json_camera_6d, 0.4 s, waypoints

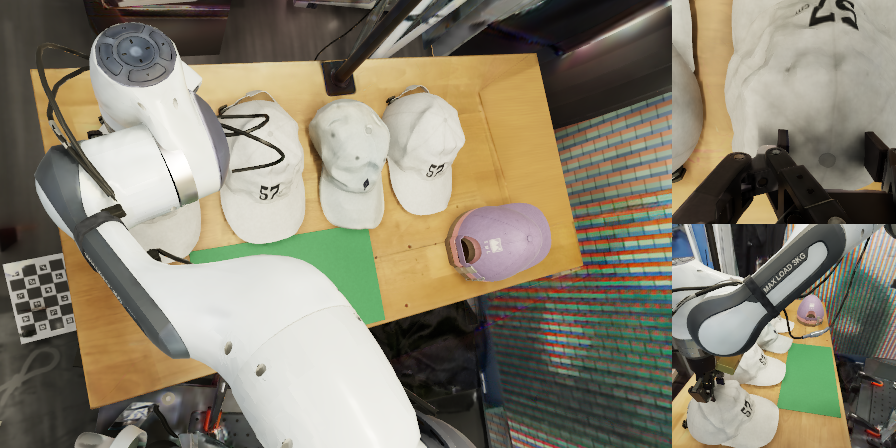R -310 -115 725, -37 12 92, -91 17 -39, 50. Camera 886, 38 -12 -92
{"arm": {"position": [-0.310, -0.115, 0.725], "rotation": [0.204, 0.978, -0.049, -0.905, 0.169, -0.390], "gripper": 0.050}}

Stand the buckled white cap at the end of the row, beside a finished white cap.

{"arm": {"position": [-0.303, -0.116, 0.714], "rotation": [0.202, 0.978, -0.051, -0.904, 0.166, -0.394], "gripper": 0.050}}
